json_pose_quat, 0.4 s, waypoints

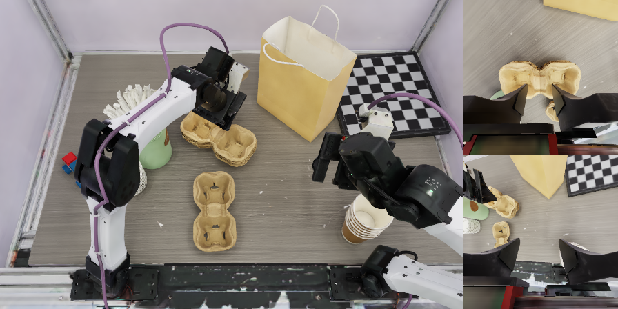R 194 -193 246, 78 9 -62, -3 -98 -19, 87. L 395 59 122, 40 -26 -88, -55 -84 0, 54. Camera -176 23 951, 49 0 -87, 0 -100 -1
{"right": {"position": [0.194, -0.193, 0.246], "rotation": [0.080, -0.898, 0.057, -0.428], "gripper": 0.087}, "left": {"position": [0.395, 0.059, 0.122], "rotation": [0.071, 0.929, -0.276, 0.237], "gripper": 0.054}}

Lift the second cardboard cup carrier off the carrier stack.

{"right": {"position": [0.168, -0.168, 0.230], "rotation": [0.065, -0.899, -0.155, -0.404]}, "left": {"position": [0.392, 0.061, 0.080], "rotation": [0.072, 0.930, -0.270, 0.240], "gripper": 0.055}}
